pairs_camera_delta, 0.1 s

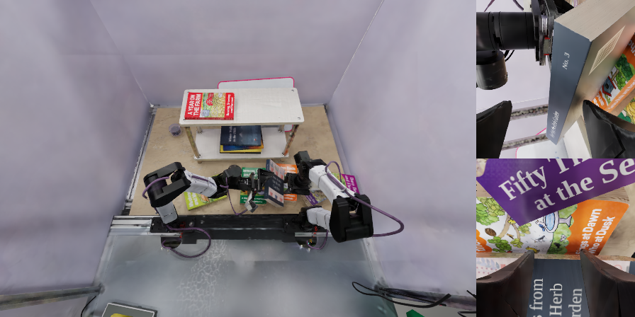R 239 143 954, -5 47 88, -8 88 -47, 49. L 137 94 875, 98 13 17, -22 52 83, 77. Camera 952, -1 -49 -87

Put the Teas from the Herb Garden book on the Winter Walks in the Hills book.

R: position x=+0 y=+0 z=+0 rotation rx=+0.1 ry=+0.0 rz=+0.0 grip=+1 | L: position x=-2 y=+5 z=+6 rotation rx=-0.8 ry=-1.3 rz=+0.8 grip=-1
